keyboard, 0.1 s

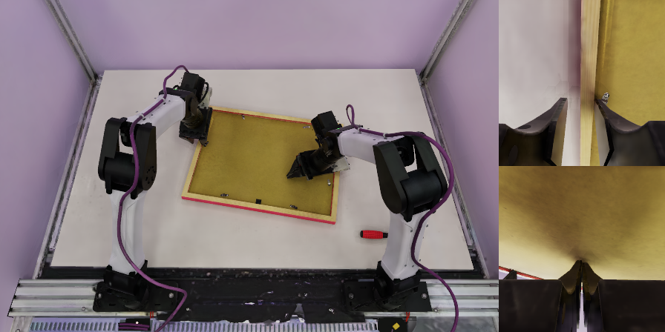R 113 944 517, -36 93 11, 28 22 -93, 0. L -170 939 642, 7 93 35, 99 -1 -17, 31. Camera 968, -1 86 50, 100 1 0

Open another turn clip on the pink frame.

L> a1 r1 s3
